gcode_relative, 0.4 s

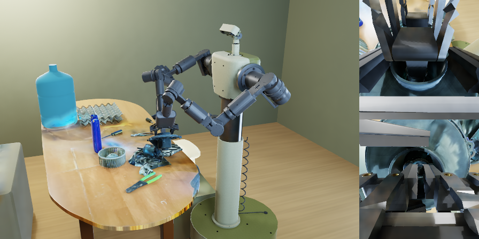R 463 97 179, 9 49 -87, -15 -85 -50, 8. L 460 90 186, -11 -63 -77, -98 17 0, 73. Camera 944 1678 871, -32 -88 -34, -94 34 0

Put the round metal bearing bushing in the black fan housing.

T1 G91 G1 X3.5 Y12.2 Z-17.1 A0.0 B-0.2 C-0.1 S0.0
T2 G91 G1 X0.0 Y0.0 Z0.0 A0.0 B0.0 C0.0 S32.1
